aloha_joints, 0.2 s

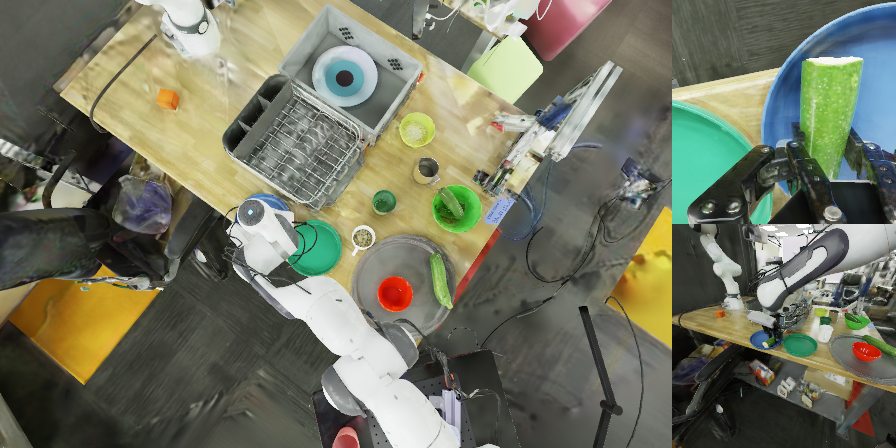R joints 22 72 4 -53 -6 125 86, 714 318 19, 1 1 -100, 87 49 1, 36. Camera 475 161 1328, 16 -4 -99, -23 -97 0
[0.384, 1.257, 0.067, -0.918, -0.099, 2.180, 1.501, 0.41]

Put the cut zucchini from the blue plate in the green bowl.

[0.383, 1.235, 0.068, -0.936, -0.099, 2.172, 1.500, 0.00]
